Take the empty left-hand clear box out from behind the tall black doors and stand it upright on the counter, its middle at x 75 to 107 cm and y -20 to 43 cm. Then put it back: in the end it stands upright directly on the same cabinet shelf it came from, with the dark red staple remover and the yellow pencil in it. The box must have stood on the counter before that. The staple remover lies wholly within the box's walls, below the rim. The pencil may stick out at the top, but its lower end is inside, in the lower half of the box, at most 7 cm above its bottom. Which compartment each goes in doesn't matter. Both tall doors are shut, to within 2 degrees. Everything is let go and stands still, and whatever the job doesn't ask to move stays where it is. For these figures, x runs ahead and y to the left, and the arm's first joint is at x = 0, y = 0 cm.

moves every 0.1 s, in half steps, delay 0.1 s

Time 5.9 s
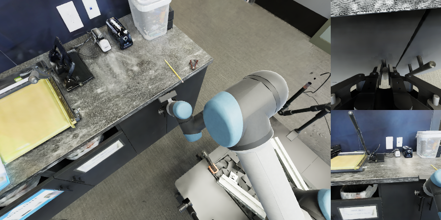C563 R501729371473583549587500550011

R500496503500502500489
R500496503500502500489
R503496500500502500489
R502496501
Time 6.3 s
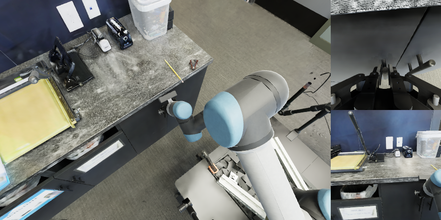C563 R501729371473583548587500549011

R502496501
R502496501
R500496503
R500496503
R500496503
R500496503
R500496503
R505496493496506499490
R510496485492512497490
R516496474489516495490
R517496473489518495490
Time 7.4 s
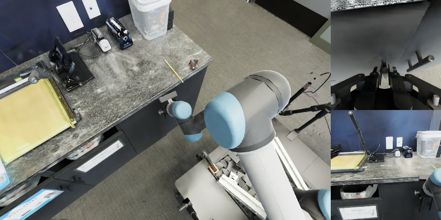C563 R502729369476585547589500545011

R516498470489520495490
R512498479492516497490
R513496478491514496490
R513496475491516496490
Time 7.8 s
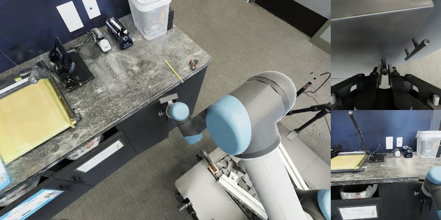C563 R505729364483588544593500536011

R516498467486520495490
R514496473491518496490
R512498472488518496490
R511496471490518497490
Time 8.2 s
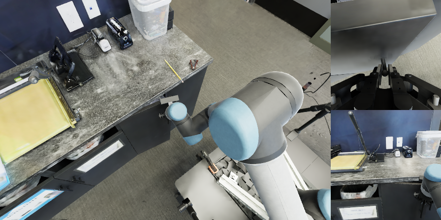C563 R507729359490592539597500526011

R509496477490516497490
R510496475491514499490
R510496475490516497490
R509496477491514499490
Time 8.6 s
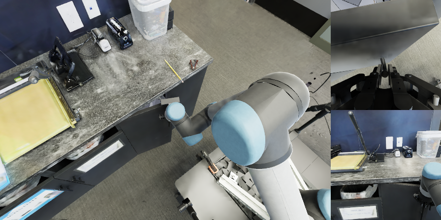C563 R508729355494594533599500516011

R508496479496512499490
R507496476500512500490
R509496470501514498490
R509496467501516498490
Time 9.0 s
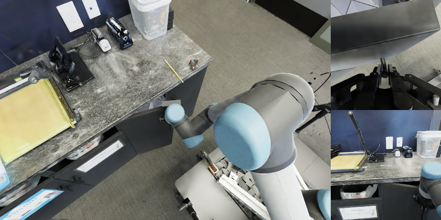C563 R509729350497595531600500508011

R507496476500512500490
R506496475500512500490
R506496475500512500490
R506496467501514498490
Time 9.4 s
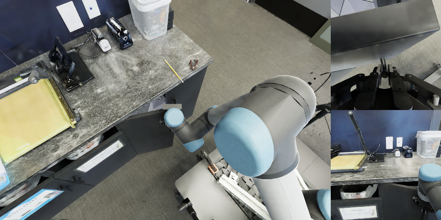C563 R510729345500595531600500500011

R506496467500514500490
R506496475500510500490
R505496486500506500524
R502496497501502498524
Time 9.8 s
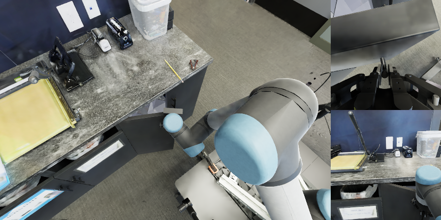C563 R511729340502595530600500493011

R503496500501502498524
R502496501500500500515
hold
R500496500
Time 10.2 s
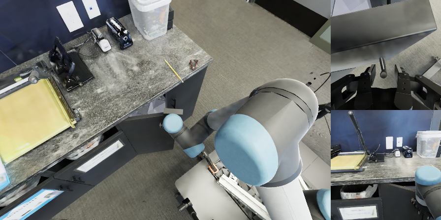C563 R511729339503595530600500492035

hold
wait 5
R500488500
R500476500
R500466500
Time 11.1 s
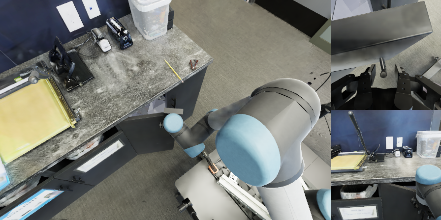C563 R511728339502595531600500492035

R500466500
R500468500
R500468500
R500474500
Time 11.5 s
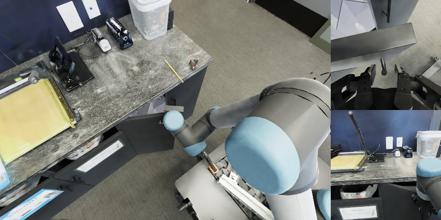C563 R511721340502595531600500492035

R501472498500492500492
R501472498500486500492
R501468498500482500492
R500468500500482500500
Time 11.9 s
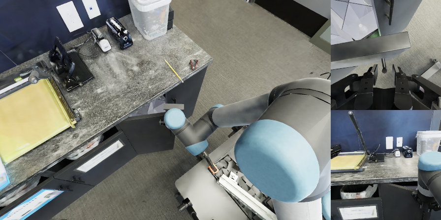C563 R511716339500595531600500498027

R502478501498488499500
R502478501498486499493
R502476501500486500493
R500468500500480500493
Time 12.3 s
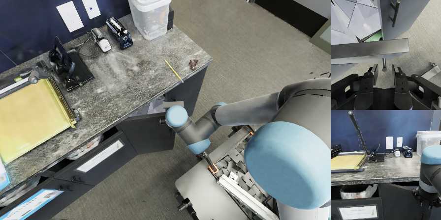C563 R511711339498595530600500507023

R502468501500480500500
R502468501501480498492
R502468501500480500492
R502468501500482500492
